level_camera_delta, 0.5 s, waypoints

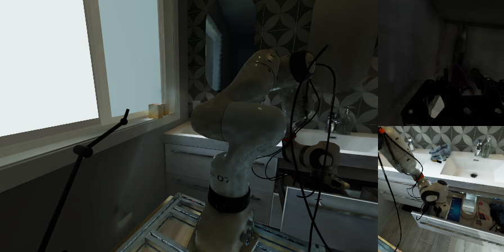R 548 572 615, -22 95 -23, 22 27 94, 45. Camera 324, 0 23 97, 100 1 0

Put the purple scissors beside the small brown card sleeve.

R511457512500500500460
